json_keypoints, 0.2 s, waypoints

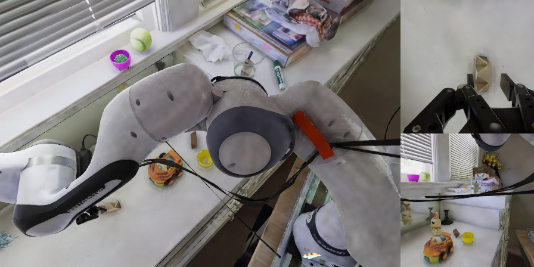R 590 265 64, -24 -26 -94, -75 66 1, 43. Camera 234 301 828, 26 -45 -86, -86 -52 1
{"arm": {"points": [618.7, 295.5, 176.2, 614.0, 243.6, 63.5, 566.6, 285.4, 64.0]}}

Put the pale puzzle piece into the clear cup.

{"arm": {"points": [618.5, 296.8, 148.8, 615.4, 245.1, 35.9, 567.4, 286.9, 36.0]}}
